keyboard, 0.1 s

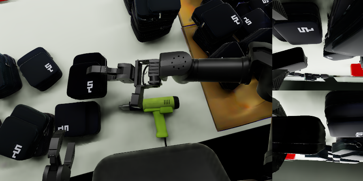R -170 657 227, -93 35 11, -35 -94 -1, 69. L -251 656 -2, -2 43 90, -1 -90 43, 106. Camera 777, 0 97 24, 100 0 0

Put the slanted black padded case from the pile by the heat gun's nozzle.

R> a3 f10 w2 x20
